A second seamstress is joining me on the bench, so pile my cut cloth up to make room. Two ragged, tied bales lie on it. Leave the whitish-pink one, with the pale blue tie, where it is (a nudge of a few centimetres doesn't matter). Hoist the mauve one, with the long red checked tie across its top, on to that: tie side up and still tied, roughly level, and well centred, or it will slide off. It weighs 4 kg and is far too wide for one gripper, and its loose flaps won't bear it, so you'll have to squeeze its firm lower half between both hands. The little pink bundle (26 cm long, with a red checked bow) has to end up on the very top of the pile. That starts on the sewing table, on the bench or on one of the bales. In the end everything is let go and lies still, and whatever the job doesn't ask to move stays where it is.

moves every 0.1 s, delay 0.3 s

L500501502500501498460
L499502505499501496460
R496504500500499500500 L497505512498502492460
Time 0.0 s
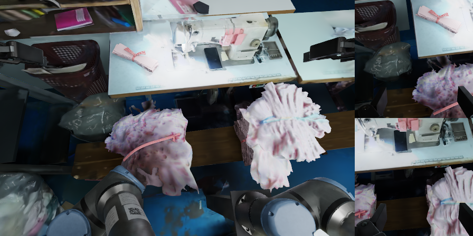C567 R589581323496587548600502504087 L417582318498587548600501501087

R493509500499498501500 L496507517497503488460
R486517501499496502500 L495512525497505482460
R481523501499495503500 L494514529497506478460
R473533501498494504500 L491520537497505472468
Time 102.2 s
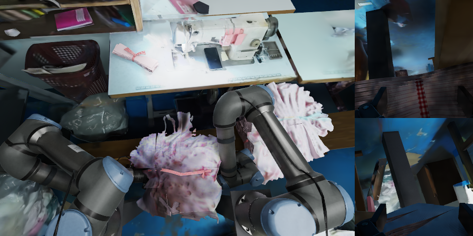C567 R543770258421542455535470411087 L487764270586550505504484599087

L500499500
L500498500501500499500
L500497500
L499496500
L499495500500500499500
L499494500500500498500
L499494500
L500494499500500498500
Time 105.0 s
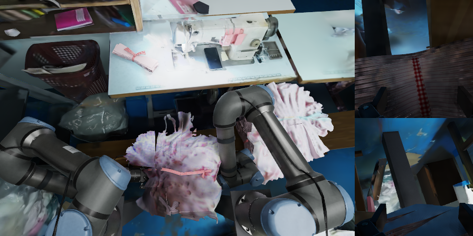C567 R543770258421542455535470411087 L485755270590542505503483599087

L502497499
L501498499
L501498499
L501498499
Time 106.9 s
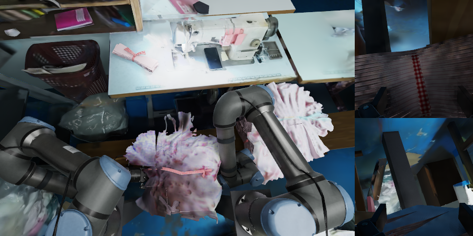C567 R543770258421542455535470411087 L486753270591541504503484599087

L500497500
L501498500501500501500
L501497500
L501498500
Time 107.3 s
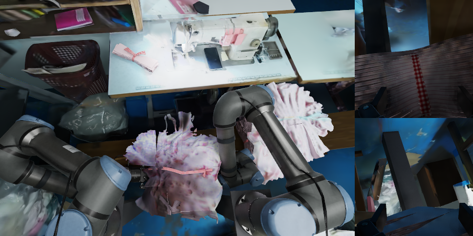C567 R543770258421542455535470411087 L486752270590543504503484599087

L500498500500500501500
hold
L500498500
hold
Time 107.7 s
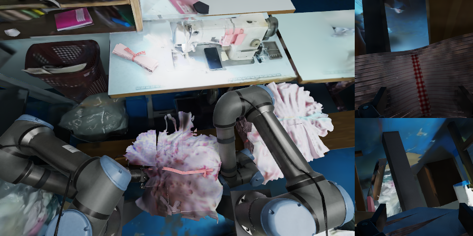C567 R543770258421542455535470411087 L486752270590544505503484599087

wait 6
R499499500501499500500 L499498500
R499497500 L499497500
R498495500 L498495499
R498494500 L498495499
R497492501 L497493499501500500500
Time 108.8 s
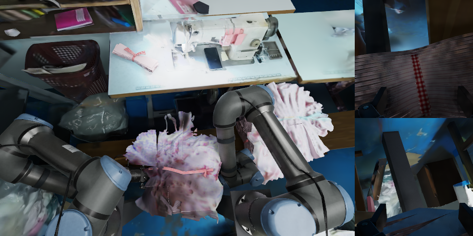C567 R542770258421542455535470411087 L486751270590544505503484599087

R497491501501500500500 L497492499
R496490501 L496491499
R496490500 L496491499
R496490500501500500500 L497492499501500500500
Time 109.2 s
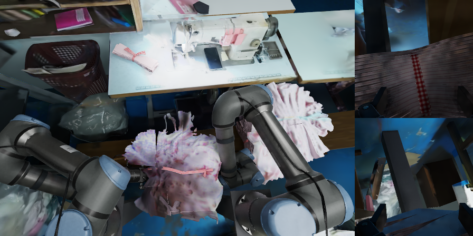C567 R542767258422542454535470411087 L485749270590544505503483599087

R496490501 L497491499
R496490501 L497492500
R497489502 L497491500501500500500
R497489503501500500500 L497491501
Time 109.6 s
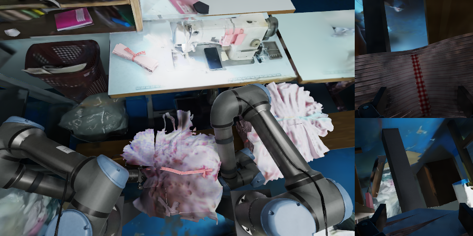C567 R541764258422543455535471411087 L484745269590544506502483598087

R496489504 L497490501
R496490503502500500500 L496491502
R496490504 L497491503501500499500
R496490505 L497491503
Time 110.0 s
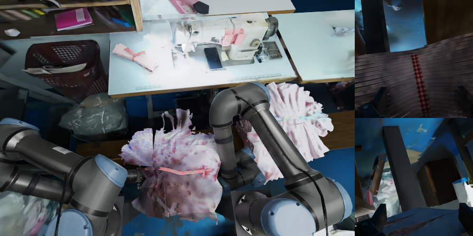C567 R540761259422543455535472411087 L483742270590544506502482598087

R496490505 L497491504
R496490505501501500500 L497491504
R496490505 L497491504
R497491505 L498492503
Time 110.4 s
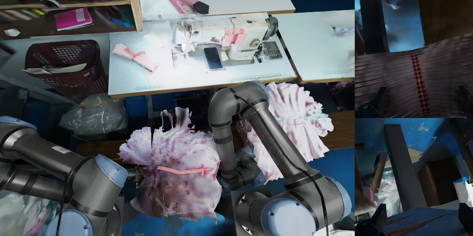C567 R538757260422544456535473410087 L481739271590543507502481598087

R497492504 L498493502
R498494503 L499495502
R498496502 L499496501
R499497502 L500497501
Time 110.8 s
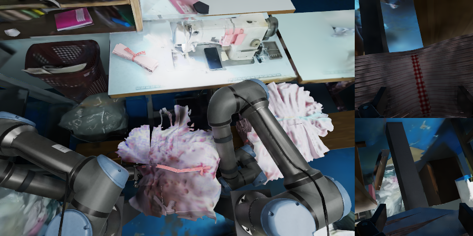C567 R537754261421544457534473410087 L480736272590543507502481598087

R499498501
R499499501
hold
hold
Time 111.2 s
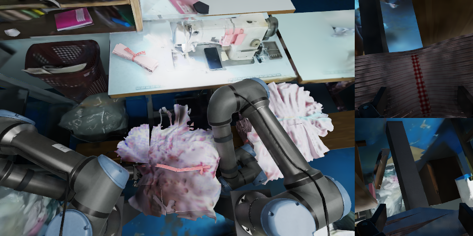C567 R537753262421544457534473410087 L480735272590543507502481598087

hold
R499499501
hold
R499498501501500501500 L500498500501500499500
R499497502 L500497501
R498495504 L499495502
R498494504 L499494503
R497492506501501500500 L498493504
R497491506 L498492505
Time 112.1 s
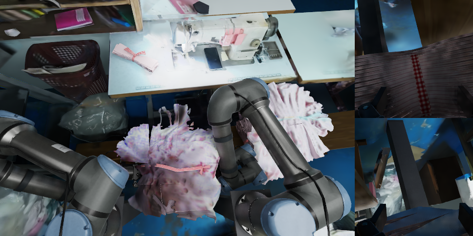C567 R537753262421544457534474410087 L480735273590543507502480598087

R497490507 L498491505
R497490507 L498491505
R497491506501501500500 L498491505
R497491507 L498491506
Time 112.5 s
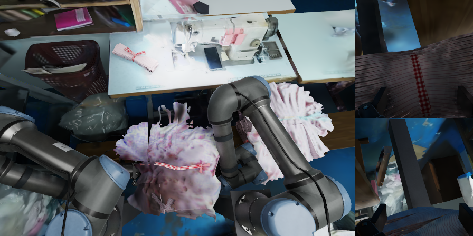C567 R536750264421544458533474409087 L479732274590542507502480598087

R497491507 L498491506
R498490507501500500500 L498491506
R498490507 L499491506500500499500
R499490507 L500491506
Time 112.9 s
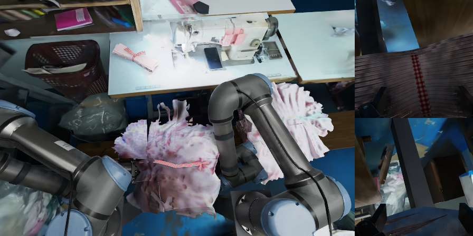C567 R535747266420545459532475409087 L478729276590542507502480598087

R499491508501501500500 L500491506
R499491507 L499492506
R498491508 L499492506
R498491508501501500500 L499492507501500499500
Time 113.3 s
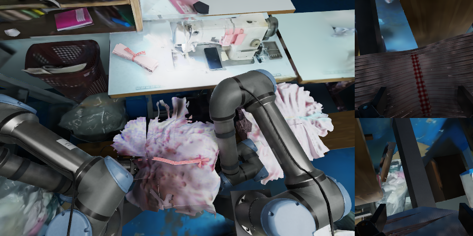C567 R535743269420545460532476409087 L478726278591542507502480598087

R498490508 L499491507
R499490507 L499491506
R499490508 L499492506
R499491507501501500500 L499492506
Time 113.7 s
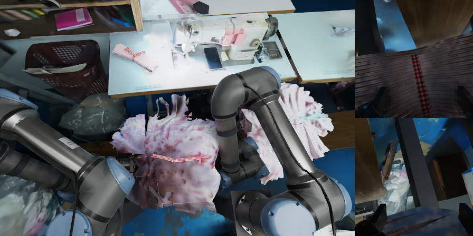C567 R534740271420546461531476408087 L478723281591541507501479598087

R499491508 L499491506
R499491507 L499491506
R499490507 L499490506
R499490506501501500500 L500491506
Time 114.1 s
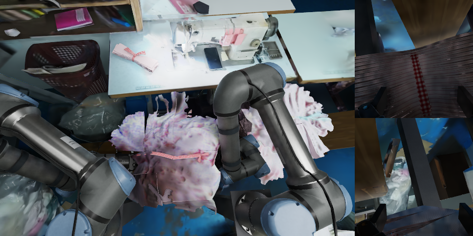C567 R534737273420546462530477408087 L477720283591541507501479598087

R499490507 L500490506
R499491507 L500491506
R499490507 L500490505
R499490507501500500500 L500490505
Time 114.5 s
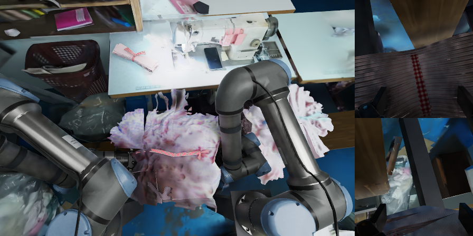C567 R533734276419546463530477407087 L477717285591541507502479598087

R499490507 L500490505
R499490507502501500500 L500490506
R500490506 L500490505
R500490506 L501490505
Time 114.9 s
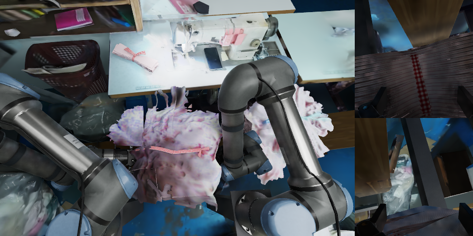C567 R533731278419546463529478407087 L477714287591541508501479598087

R500490507 L500490506
R500491507 L500490506
R500490507 L500490506
R500490506501501500500 L501490505
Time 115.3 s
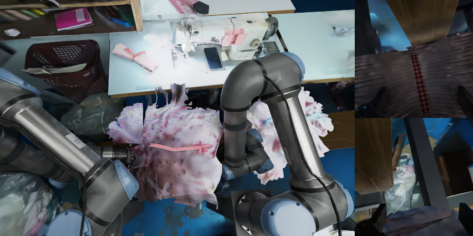C567 R533727280419547465528479407087 L477710289591541507501479598087

R500490506 L501490505
R500491506 L501491505
R500490507 L500491506
R500490506 L501490506
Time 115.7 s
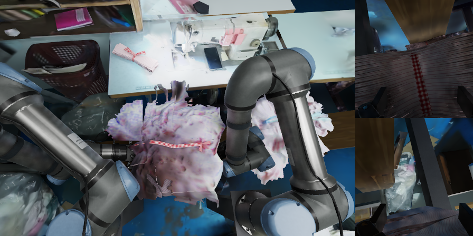C567 R533724282419547465528479406087 L477707291591541507501479598087

R500490507501501500500 L501490506
R500490506 L501490505
R500490506 L501490505
R500490506 L501490505
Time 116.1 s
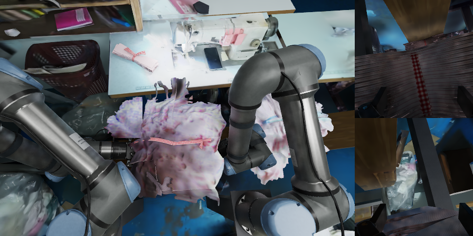C567 R533721284419547466527479406087 L477703293591541507501479598087

R501490507 L501490506
R500490507 L501490506
R500490506501501500500 L501490505
R500490506 L501491505
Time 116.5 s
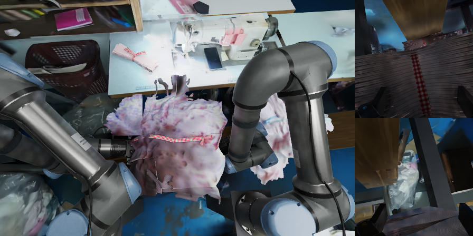C567 R534717286418547467527479406087 L478700294591541507501479598087

R501490506 L501490505
R501490507 L501490506
R501490506 L501490506
R501489506 L501490506
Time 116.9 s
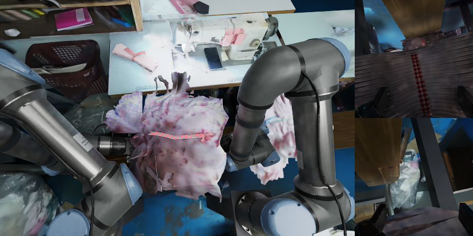C567 R534714288418547468526480406087 L478696296591541507501479598087

R501490506501501500500 L501491506
R501490506 L501491506
R501490506 L501491506
R501489506 L501490506
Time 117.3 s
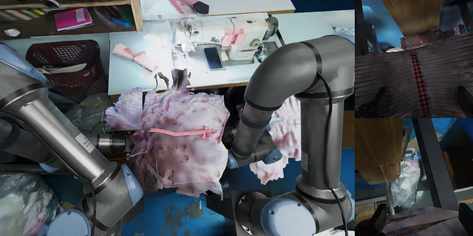C567 R534710290418547468526480405087 L478693298591541507501479598087

R501490506 L501491505
R501490506 L501491505
R501492505 L501492505
R501492505 L501493505
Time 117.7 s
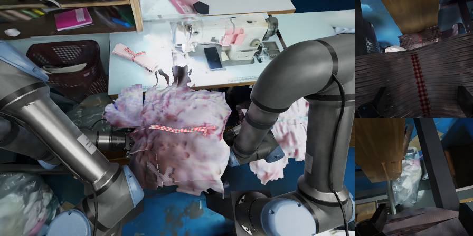C567 R535707291418547468525480405087 L479689300591541507501479598087

R500494504 L500495504
R500495504 L500496503
R500497503 L500498502
R500498502 L500499502
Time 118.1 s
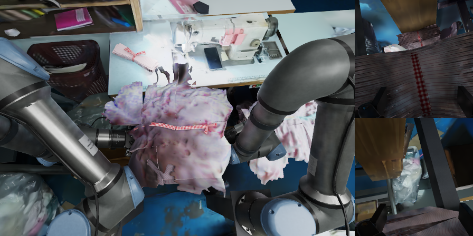C567 R535704293418547468525480405087 L479687301591541507501479598087

hold
hold
hold
hold
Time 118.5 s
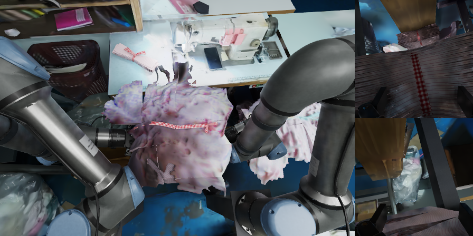C567 R535703293418547468525480405087 L480686301591541507501479598087

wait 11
R500498502 L500498502
R500497503 L500497502
R500495504 L500496503
R500494504 L500495504
R501492505 L501493505
R501491506 L501491506
R501490507 L501490507
